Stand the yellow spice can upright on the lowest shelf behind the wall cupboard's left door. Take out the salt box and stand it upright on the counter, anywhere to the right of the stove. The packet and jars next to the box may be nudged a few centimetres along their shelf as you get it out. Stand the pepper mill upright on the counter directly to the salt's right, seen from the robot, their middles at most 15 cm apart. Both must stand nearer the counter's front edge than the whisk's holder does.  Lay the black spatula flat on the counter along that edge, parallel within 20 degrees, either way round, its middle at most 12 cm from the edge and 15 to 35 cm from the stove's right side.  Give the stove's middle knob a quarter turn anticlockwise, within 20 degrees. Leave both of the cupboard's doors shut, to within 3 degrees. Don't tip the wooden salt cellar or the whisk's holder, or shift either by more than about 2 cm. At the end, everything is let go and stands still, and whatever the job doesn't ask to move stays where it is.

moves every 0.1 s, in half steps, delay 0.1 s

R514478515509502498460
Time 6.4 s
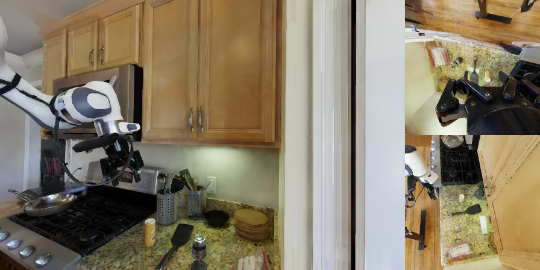C499 R437542389525596508406523525088e380449275

R529454527515502498460
R552418551528506496460
R569390564537508496464
R578372573541508495474
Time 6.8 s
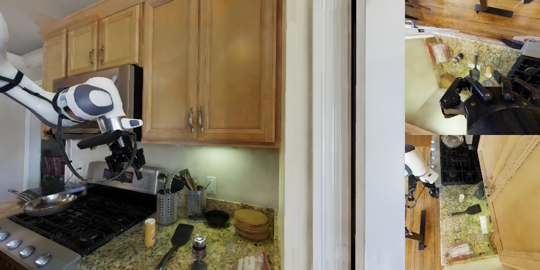C499 R439539392526596513406522527065e381449275

R582366576543508496484
R582366576543506494494
R583368579545506495500
R584370581545506495500
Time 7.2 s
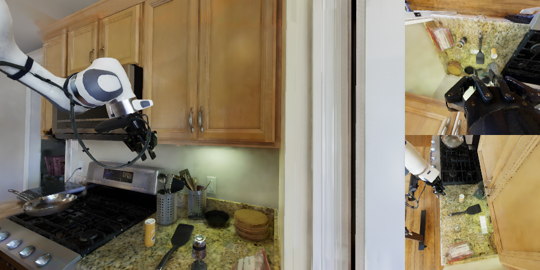C499 R452517404531589534409517537039e382448274

R586372584543506494500
R589372587543504494500
R588372589542504494500
R589374587542504494500
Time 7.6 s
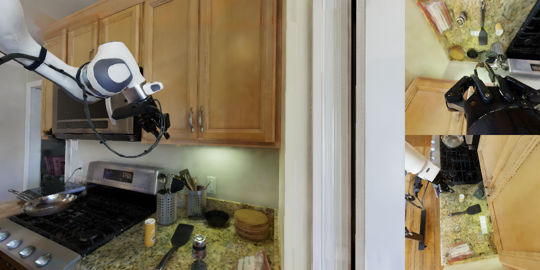C499 R463498415535577553411510544039e384448277

R589374587541506495500
R577392579535504496500
R566406572529502494500
R549428558522500496500
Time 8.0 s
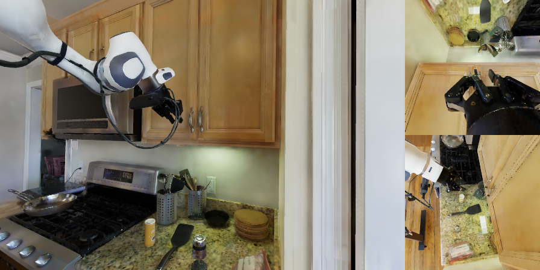C499 R475481425539565565413503549039e389447283

R536444548518500497500
R523462534511498497500
R514476523507498498500
R508484517
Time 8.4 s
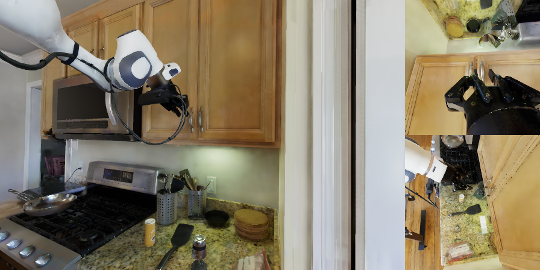C499 R479474430541559570414500551039e391447287

R505488512
R505488512
R505488512
R503490509
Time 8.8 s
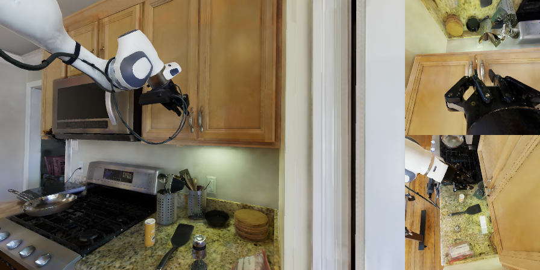C499 R480473431541558570414499551039e392447288

R504494507
R503498503
hold
hold
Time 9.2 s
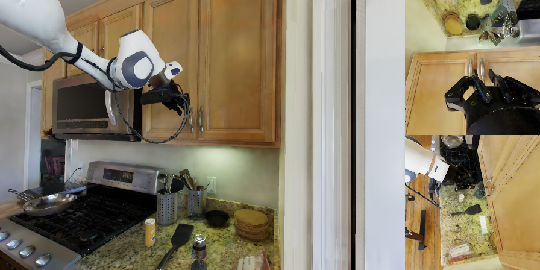C499 R480472432540558571413499550039e392447289

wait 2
R504508520
R511516541
R519524562
R525530576
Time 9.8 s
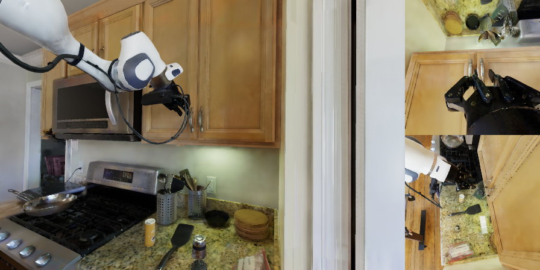C499 R481473434540558571413500549039e394447291

R528526575
R526520568
R523510555
R519504543
